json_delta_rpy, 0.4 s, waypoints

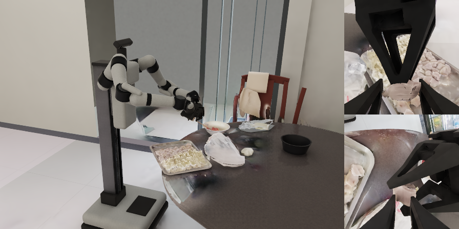R 452 -46 189, -2 64 -77, 33 73 60, 17. L 453 -34 176, 2 -96 -30, -100 -3 0, 44. Camera 906 -1659 820, -32 88 -34, 94 34 0

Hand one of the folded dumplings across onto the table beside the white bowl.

{"right": {"position": {"x": 0.0, "y": -0.1, "z": -0.1}, "grip": 0.18}, "left": {"rotation": {"roll": 0.0, "pitch": -0.1, "yaw": 0.1}, "grip": 0.37}}
